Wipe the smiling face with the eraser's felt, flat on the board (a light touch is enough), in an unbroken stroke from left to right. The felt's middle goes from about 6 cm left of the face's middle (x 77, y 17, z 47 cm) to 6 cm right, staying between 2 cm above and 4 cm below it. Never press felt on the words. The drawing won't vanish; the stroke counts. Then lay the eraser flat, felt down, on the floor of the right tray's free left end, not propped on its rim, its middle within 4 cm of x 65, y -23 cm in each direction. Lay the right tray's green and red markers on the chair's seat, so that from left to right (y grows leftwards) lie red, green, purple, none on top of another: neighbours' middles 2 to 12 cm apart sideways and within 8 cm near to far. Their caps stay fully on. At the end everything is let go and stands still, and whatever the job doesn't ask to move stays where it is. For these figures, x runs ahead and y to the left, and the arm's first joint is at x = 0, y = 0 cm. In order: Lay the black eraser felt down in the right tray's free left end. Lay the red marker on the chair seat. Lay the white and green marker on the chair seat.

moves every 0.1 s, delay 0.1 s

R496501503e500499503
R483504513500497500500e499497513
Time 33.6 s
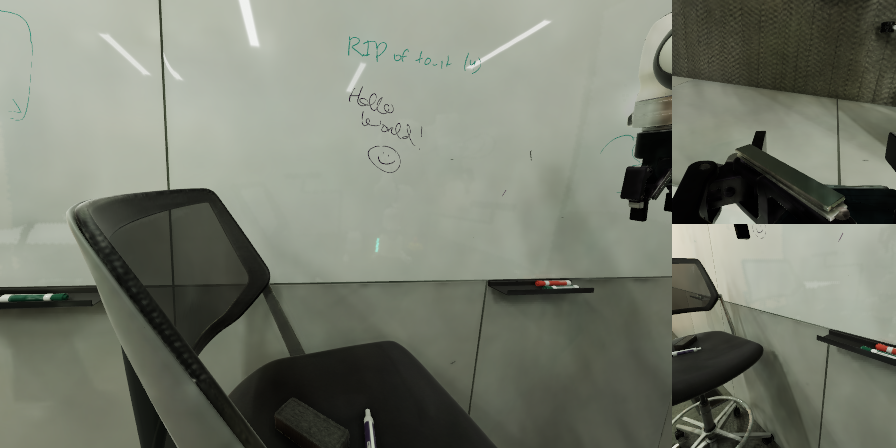C508 R654509379519598510405521477089e647435253

R462510527500494499500e498493529
R435517543500490499500e494490548
R407527556500486500500e487489567
R379539561499484500500e477491584
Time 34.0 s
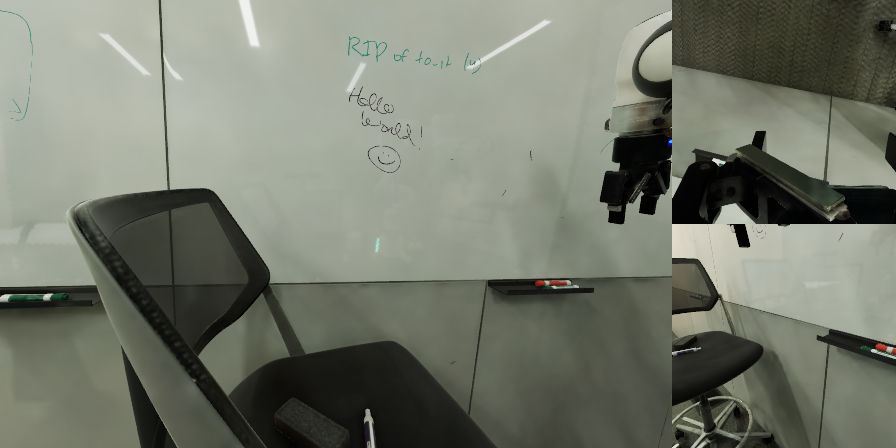C508 R644512384519597512407522470089e647434259

R406533548498489501500e479494569
R389543543498487501500e469500575
R368553536498485503500e458507579
R395541526498488503500e465508560
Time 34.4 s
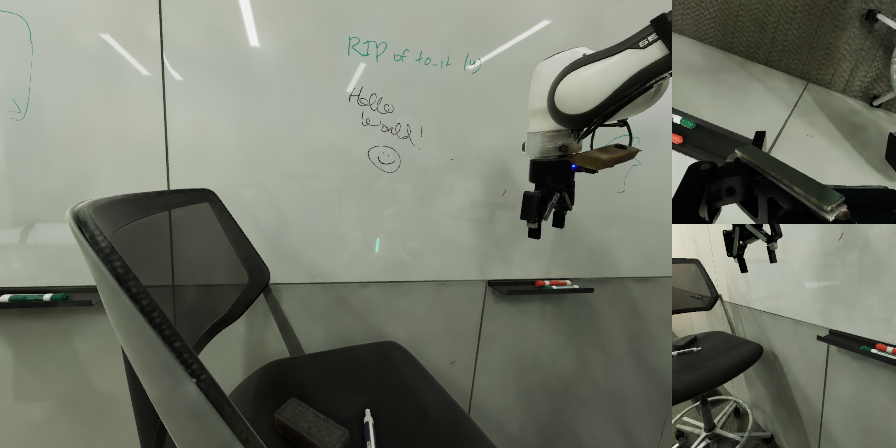C508 R612523396518597514414522455089e641432278

R369555513497486504500e453515565
R350569498496484505500e442524566
R382554497497488505500e453521550
R365569478495487505500e441530550
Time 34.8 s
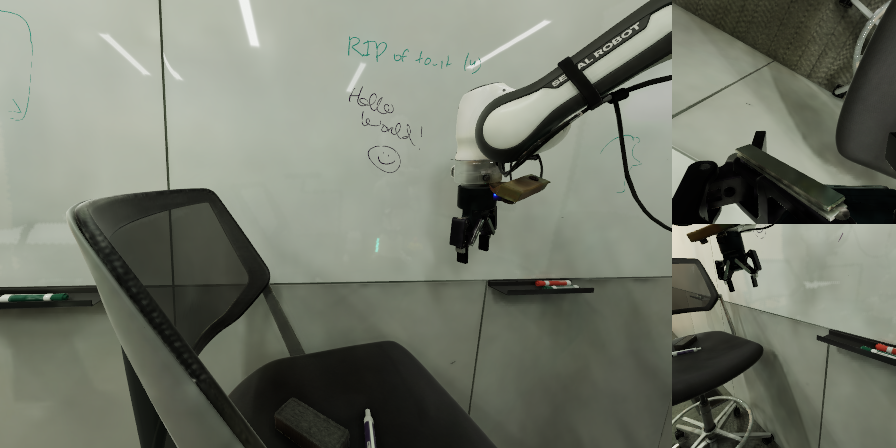C508 R573540397513598514422518440089e628435294

R410547486497492504500e457523534
R392560469496490505500e447532533
R379573448494488506500e438540529
R403558456495491505500e450534522
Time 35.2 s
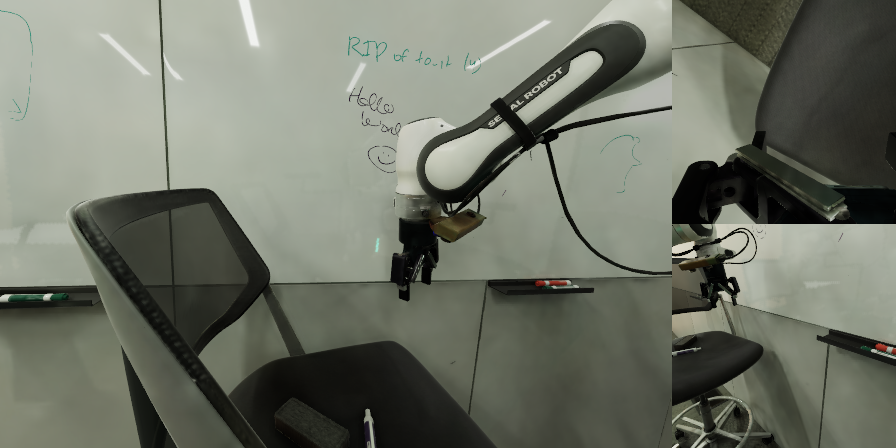C508 R541558387508599511431514429089e613443305

R398567440494491505500e444541518
R406568434493491505500e445544513
R411567429493492506500e447545508
R424560434493494505500e453542505
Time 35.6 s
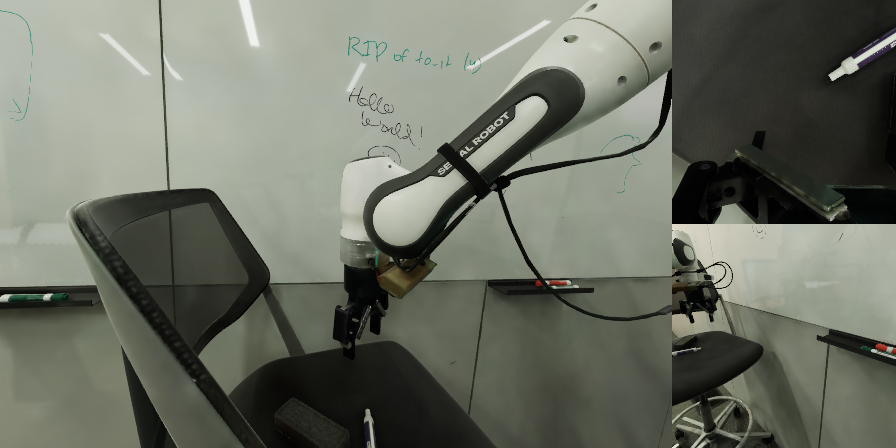C508 R513578366504600505440506420089e598453309

R446544453495496504500e466532503
R468523478497499503500e480520503
R484507498
R492497506500502502500
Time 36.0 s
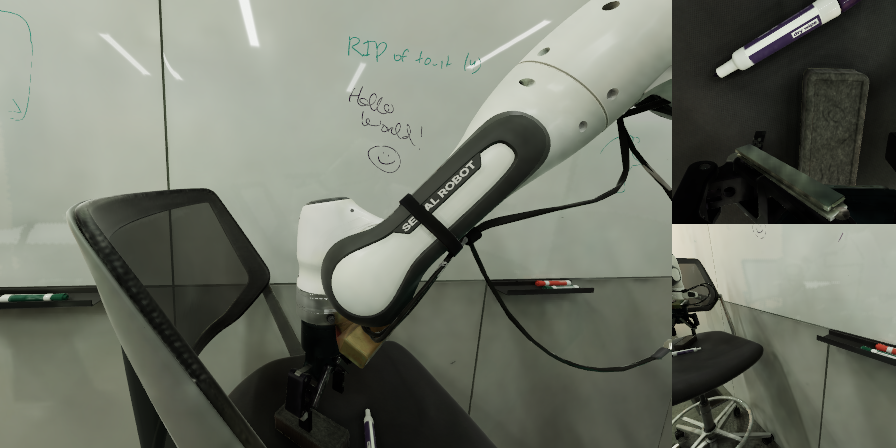C508 R498593350502600500446501416089e588462309

R494494506500503502500
R496496504
R497497502
R498498502
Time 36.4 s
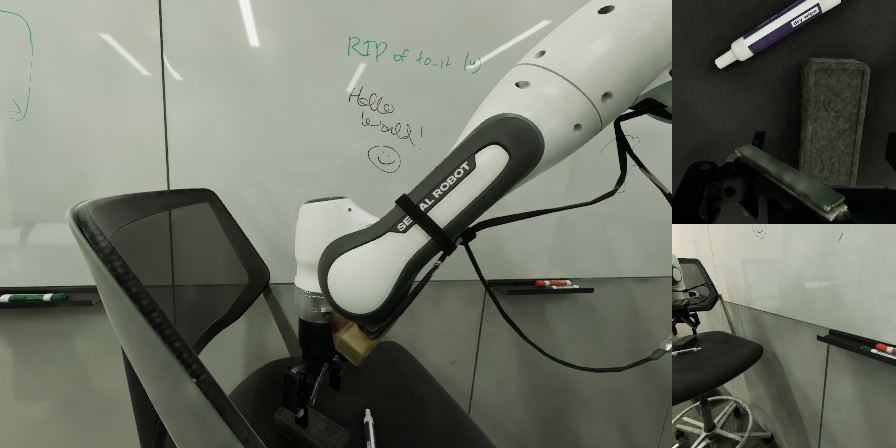C508 R497592351501600500445501417089e587463310

R499499502
hold
hold
hold
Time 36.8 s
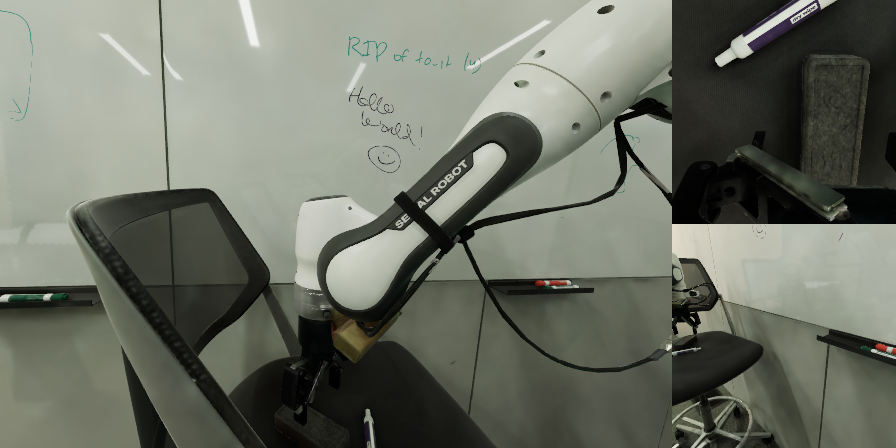C508 R496592351500600500443500418089e587463310

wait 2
R498502498500499500489
R497504497500499500489
R494511494500499500492
R491517492
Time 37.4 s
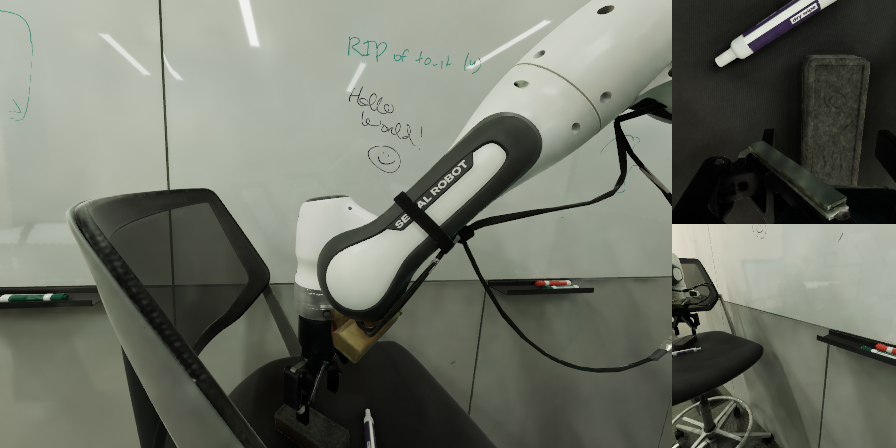C508 R496592351500600500443500418078e587463310

R490524492
R490529493
R492527496
R494523500
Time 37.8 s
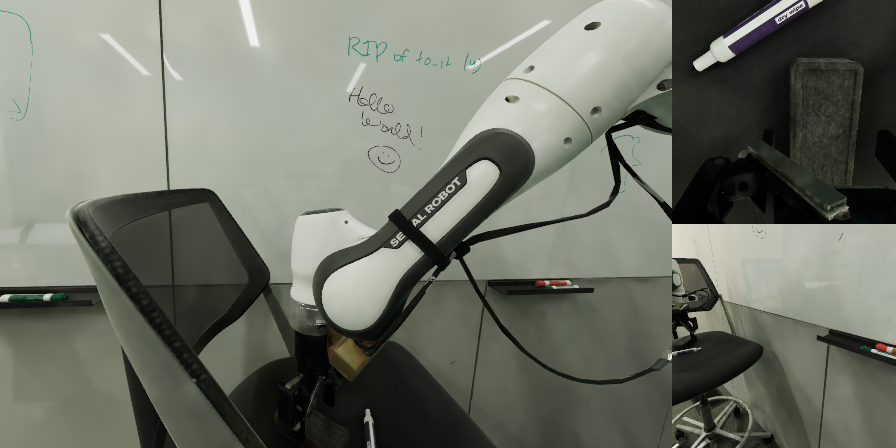C508 R495598348500600499444499417078e585466310

R495514502501499500460
R496507503502499500460
R497502503502499500460
R497500502502499500460
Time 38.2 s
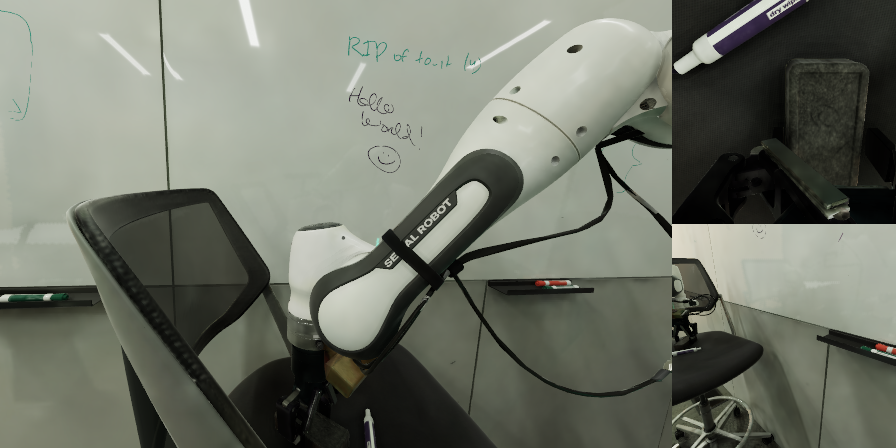C508 R494602348500600498443499418060e583469311

R498500502502499500460
R499501501502499499460
R499501501501499499460
R500501501501499499460
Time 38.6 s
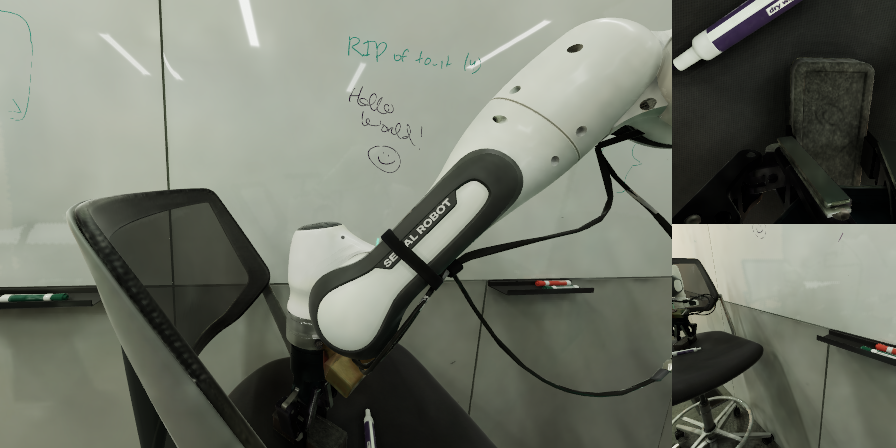C508 R493602348500600499444499417048e583469311

R500501502501499499460
R501501502
R501501502
R502501501
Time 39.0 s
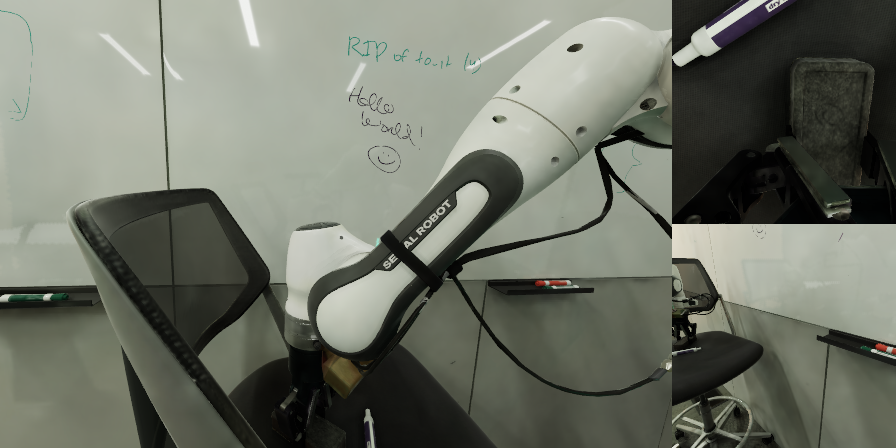C508 R493602348500600500444500417048e583469311

R502501501
R502496501
R502491501
R503475504
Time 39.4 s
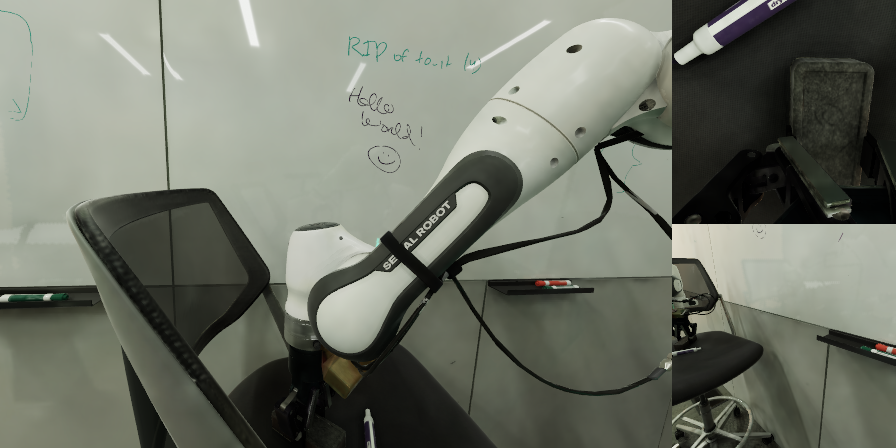C508 R493602349500600500444500417047e583469311

R505460507
R508447511
R511439514
R512447511
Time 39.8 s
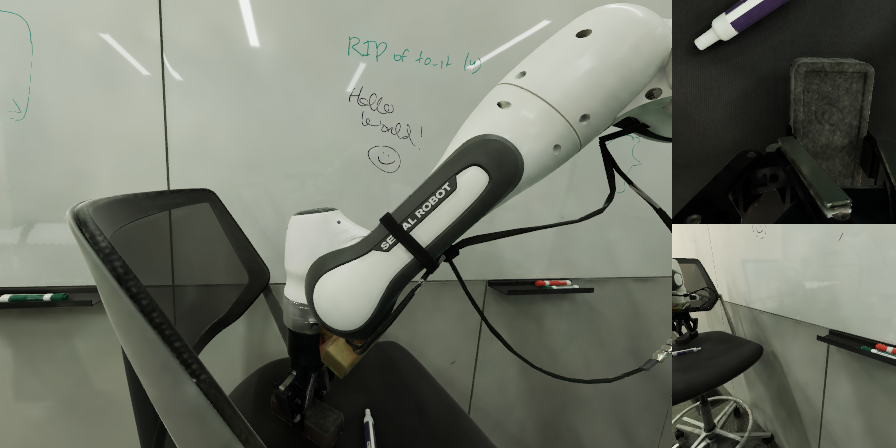C508 R492595352500600502443501418047e584467310

R512459506
R510475499497498500490
R508487493496498500490
R507493491496498500490
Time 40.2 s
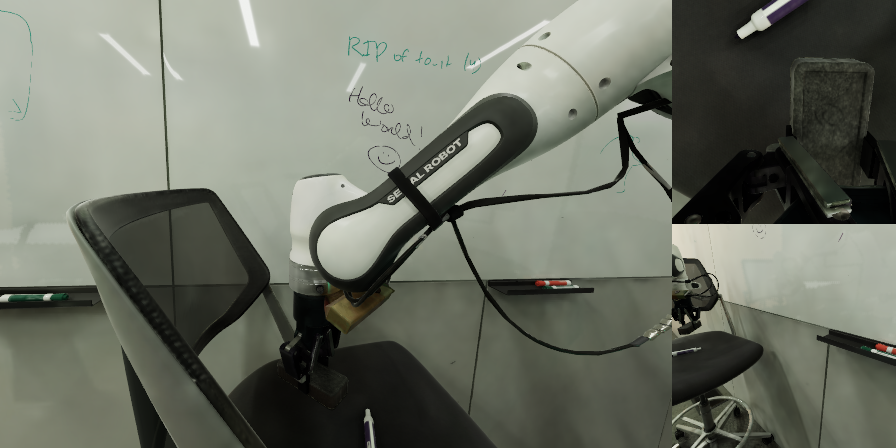C508 R493584357500600503442503418047e588462309

R507495490496497500490
R506494490496497500490
R506494490496498500490
R506494491496498500490
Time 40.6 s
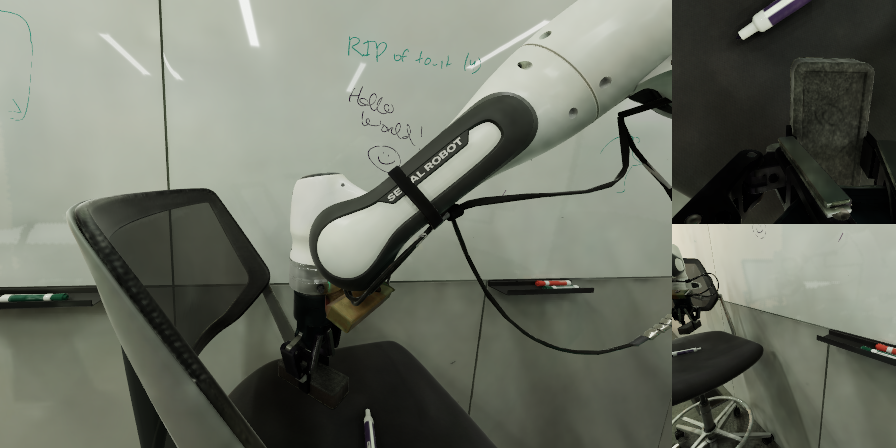C508 R494584357501600503443503418047e588462309

R505494493497499501490
R505495495
R504497497
R502499498
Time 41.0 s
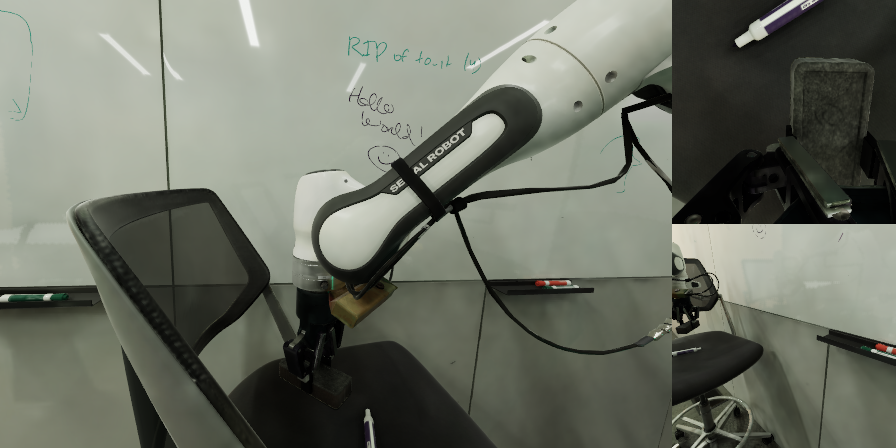C508 R495583355500600500444500417047e589461309

hold
R498502500
R497502501
R497501502
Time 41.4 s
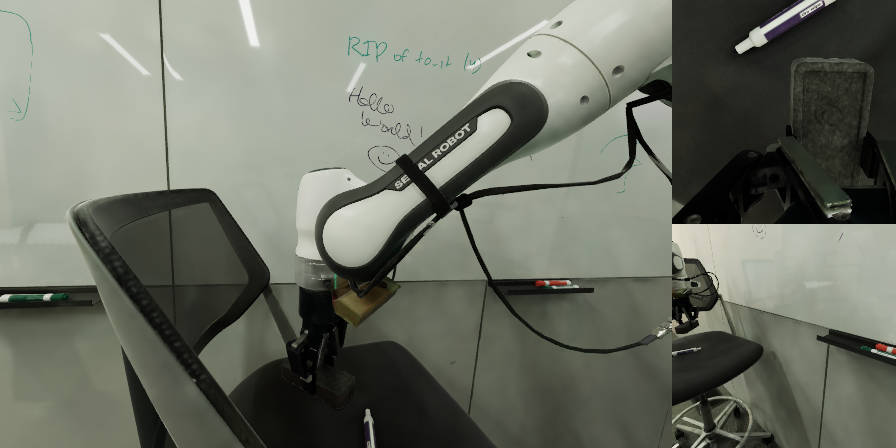C508 R496582354500600499444500417047e590460309

R497501502
R497501502
R497501502
R497501502
R497501502
R497501502
R498502501
R499502501
R499502501
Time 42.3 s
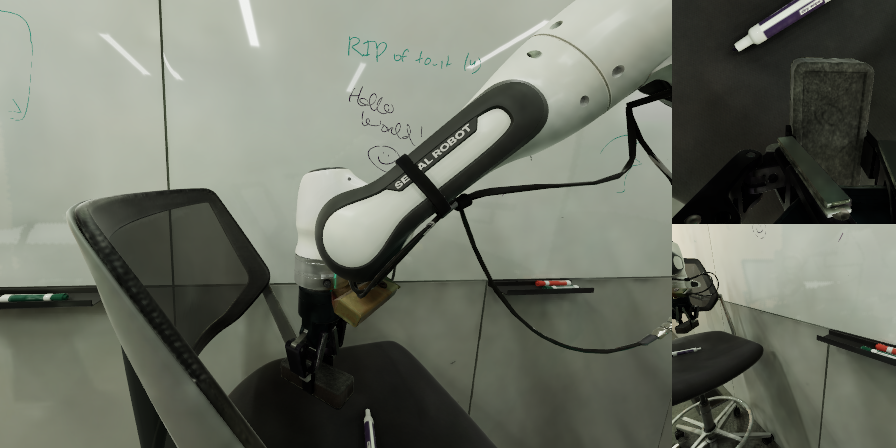C508 R495582354500600500444500417048e590460309

R500498504502500499490
R501493507504499499490
R504481516510497497490
R507468525516494496490
R510453534522492494490
R513442538526492494490
R516437539528492493490
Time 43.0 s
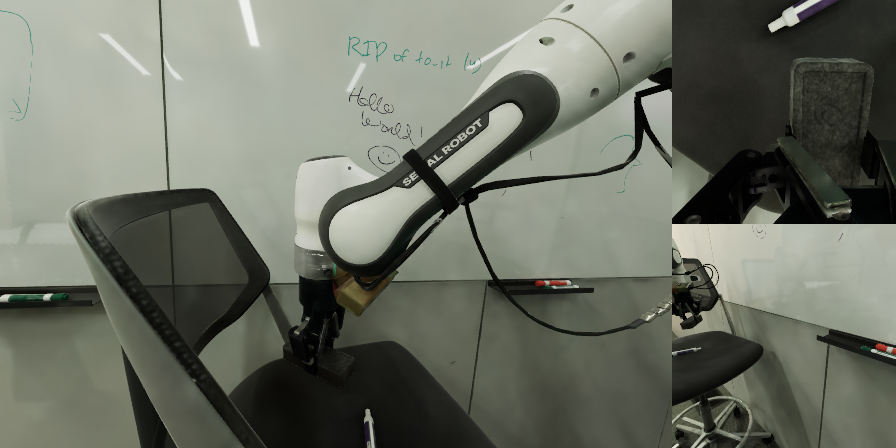C508 R496575362501599513450512414048e591457306

R520436538528492492490
R524437537528492492490
R526438537528492491490
R527438537528492491490
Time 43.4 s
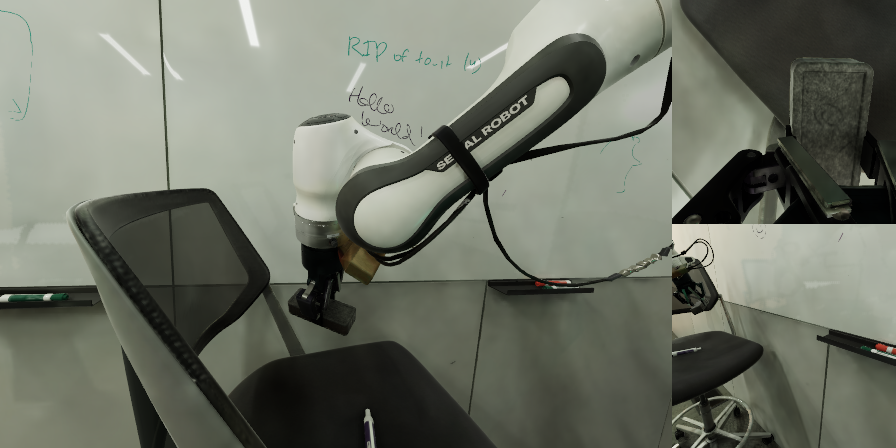C508 R497558374502592539460537416047e594452301

R527438537528493491490
R526438536528493492490
R526437536528493492490
R525437536528493492490
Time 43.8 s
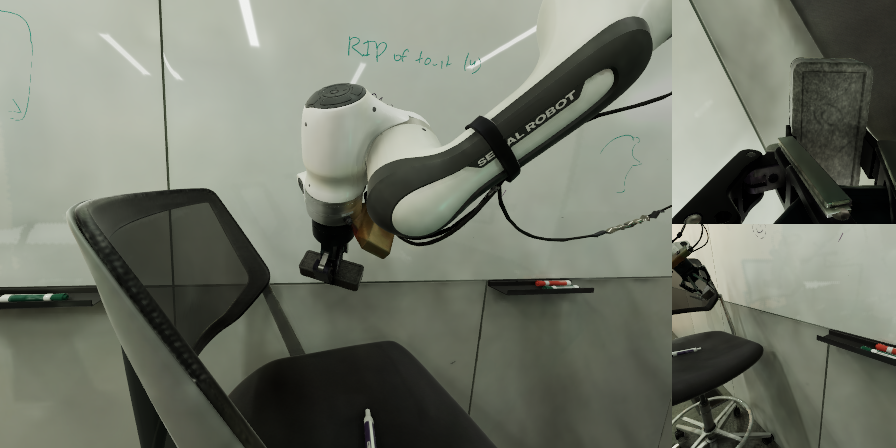C508 R501541387502578562471560426047e598447297

R524437536528493493490
R523436536528492493490
R522436536528492494490
R521436535528492494490
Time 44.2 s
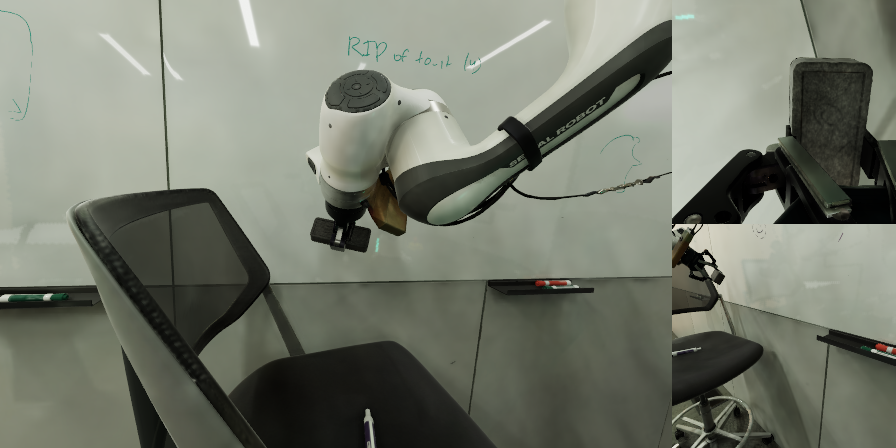C508 R505524399500559581482580442047e603444295

R520436534528492495490
R518436534528491495490
R517436533528490495490
R516436533528490495490
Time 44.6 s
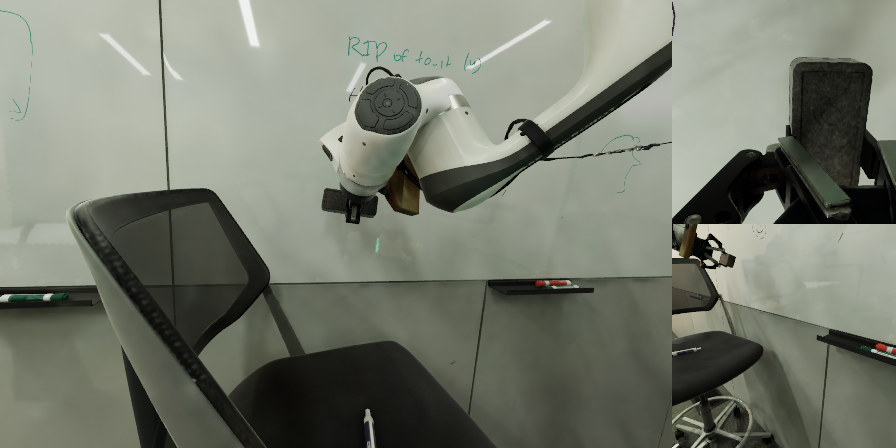C508 R509507411495535594491593465047e607442294

R514437532527490496490
R512444528523491496490
R510451524520492497490
R506464515515493498490
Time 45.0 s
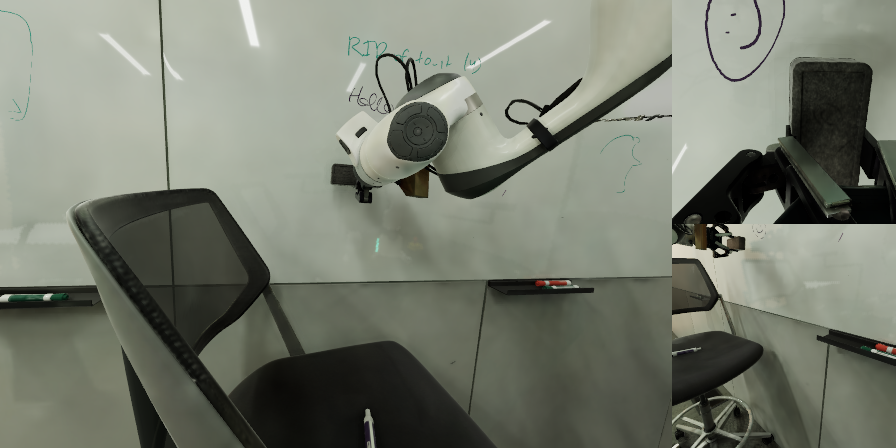C508 R513491421488511599499599489047e610441294

R503473509510495500490
R500481503506496501490
R499485500504497501490
R498487499504497501490
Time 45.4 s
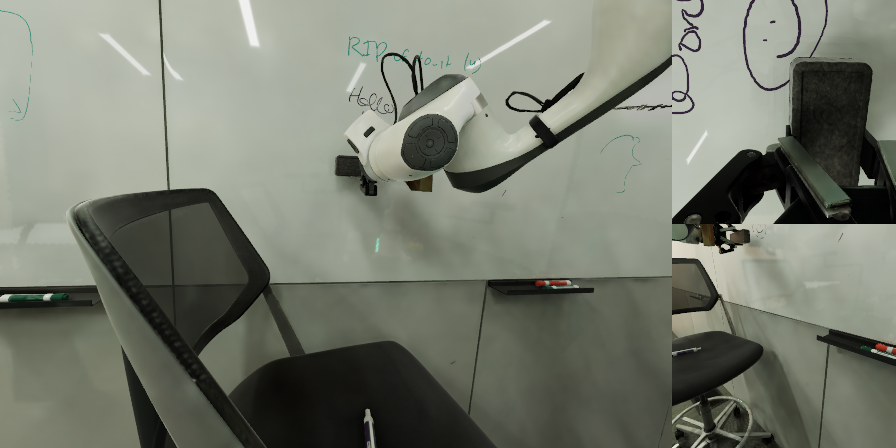C508 R515486424485503599501600497047e611440295

R499487499504497501490
R499487499503497501490
R499488499503498501490
R500490499502498501490
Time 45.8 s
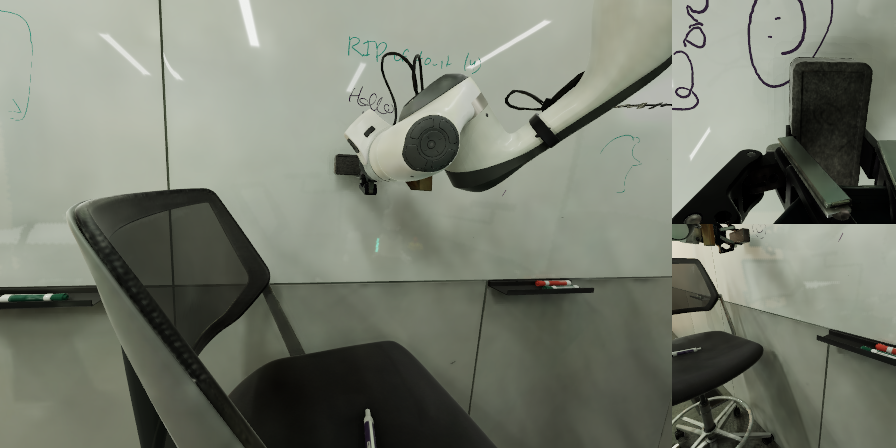C508 R514485424484502599501600498047e611440295

R501493499
R501497500
hold
R501502499
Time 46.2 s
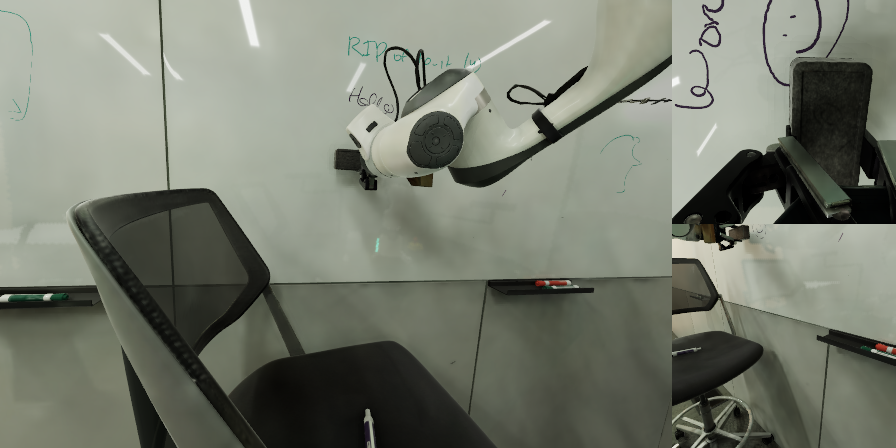C508 R514482424482500598500600500047e612440295

R500502499
hold
hold
hold
